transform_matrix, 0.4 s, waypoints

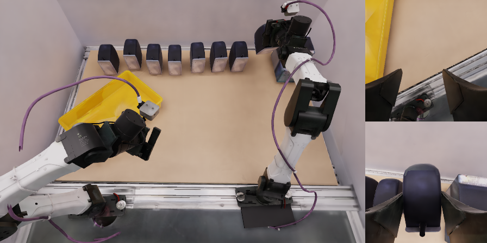R 602 -414 226, 97 2 -25, 4 -100 5, 61. L 162 114 208, 54 -33 -77, -55 -83 -4, 69. Camera -117 -5 842, 47 -2 -88, -6 -100 -1
right matrix: 0.248 0.038 0.968 0.602 0.062 -0.998 0.024 -0.414 0.967 0.054 -0.250 0.226; gripper: 0.061
left matrix: 0.634 -0.550 0.543 0.162 -0.445 -0.834 -0.325 0.114 0.632 -0.035 -0.774 0.208; gripper: 0.069

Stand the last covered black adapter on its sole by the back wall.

right matrix: 0.451 0.024 0.892 0.617 0.008 -1.000 0.022 -0.418 0.892 -0.003 -0.451 0.158; gripper: 0.040
left matrix: 0.635 -0.550 0.543 0.162 -0.445 -0.834 -0.325 0.114 0.632 -0.036 -0.775 0.208; gripper: 0.068
